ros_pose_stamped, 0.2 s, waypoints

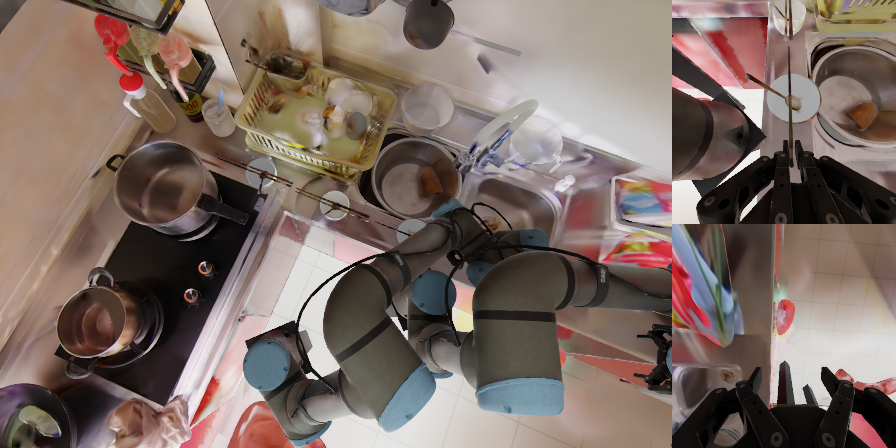R -331 -618 224, 0 4 -100, -76 65 3, 88. L 101 -362 67, 31 30 -90, 71 -71 0, 13. Camera 27 32 1171, 24 -10 -97, -38 -92 0
right_pose: {position: {x: -0.3313, y: -0.6178, z: 0.2244}, orientation: {x: -0.418, y: 0.908, z: 0.020, w: 0.008}}
right_gripper: {position: 0.0876}
left_pose: {position: {x: 0.1009, y: -0.3623, z: 0.0671}, orientation: {x: -0.901, y: -0.373, z: -0.207, w: 0.083}}
left_gripper: {position: 0.0131}

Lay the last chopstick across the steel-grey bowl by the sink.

right_pose: {position: {x: -0.3313, y: -0.6176, z: 0.2245}, orientation: {x: -0.418, y: 0.908, z: 0.020, w: 0.007}}
left_pose: {position: {x: 0.1328, y: -0.3469, z: 0.0915}, orientation: {x: -0.878, y: -0.439, z: -0.188, w: 0.036}}
left_gripper: {position: 0.0133}
